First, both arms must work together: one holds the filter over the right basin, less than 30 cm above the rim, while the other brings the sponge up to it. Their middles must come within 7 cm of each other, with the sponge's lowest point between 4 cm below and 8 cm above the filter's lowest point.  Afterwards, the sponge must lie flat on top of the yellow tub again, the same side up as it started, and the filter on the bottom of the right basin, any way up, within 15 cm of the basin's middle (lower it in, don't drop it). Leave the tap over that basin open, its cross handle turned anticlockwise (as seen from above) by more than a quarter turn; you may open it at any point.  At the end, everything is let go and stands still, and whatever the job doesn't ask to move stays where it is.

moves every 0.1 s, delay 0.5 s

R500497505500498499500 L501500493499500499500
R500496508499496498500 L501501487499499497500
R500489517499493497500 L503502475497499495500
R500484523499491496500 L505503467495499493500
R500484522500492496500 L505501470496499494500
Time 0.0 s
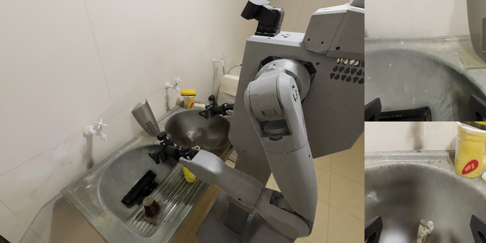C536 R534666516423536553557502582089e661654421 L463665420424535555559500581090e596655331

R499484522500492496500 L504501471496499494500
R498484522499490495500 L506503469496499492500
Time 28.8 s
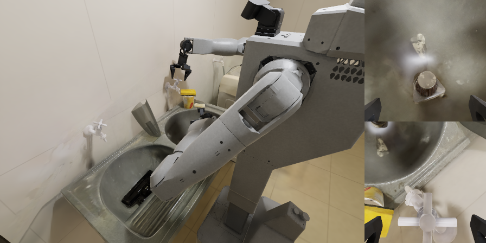C536 R493615537479595479408473471089e613574552 L527676482489571569599500516090e491637345

R503498499
hold
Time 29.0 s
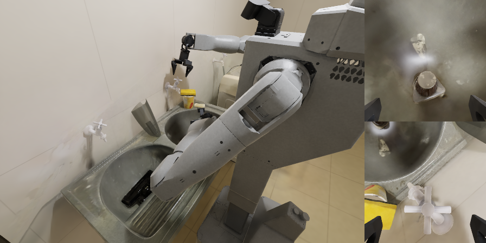C536 R496608537478595479408472471089e616572553 L527676482489571569599500516090e491637345

hold
hold
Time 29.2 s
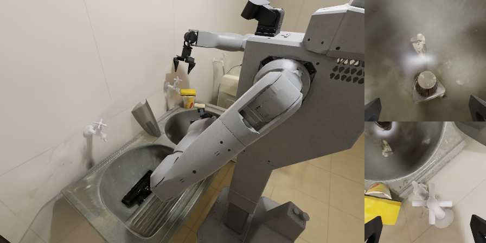C536 R499605538477595480408472471089e618571553 L527676482489571569599500516090e491637345

hold
hold
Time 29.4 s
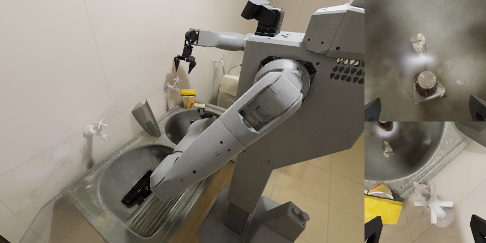C536 R499605537477595480408472471089e619570553 L527676482489571569599500516090e491637345

hold
hold
hold
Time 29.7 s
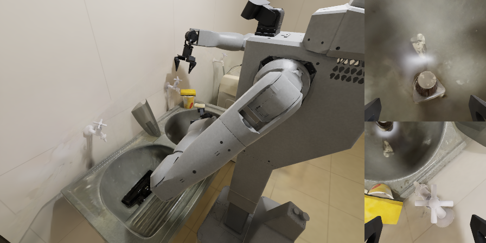C536 R499605537477595480408472471089e619570553 L527676482489571569599500516090e491637345

hold
hold
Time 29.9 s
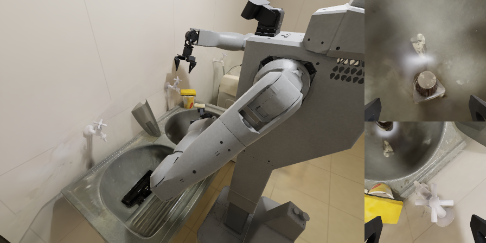C536 R500605537477595480408472471089e619570553 L527676482489571569599500516090e491637345

hold
hold
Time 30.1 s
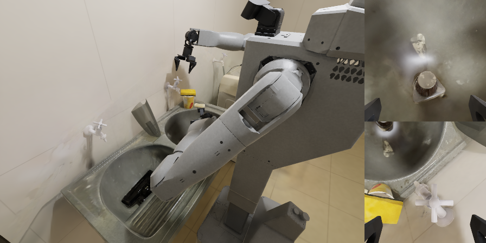C536 R500605537477595480408472471089e619570553 L527676482489571569599500516090e491637345

hold
hold
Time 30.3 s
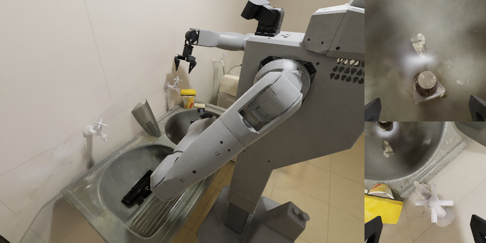C536 R500605537477595480408472471089e619570553 L527676482489571569599500516090e491637345

hold
hold
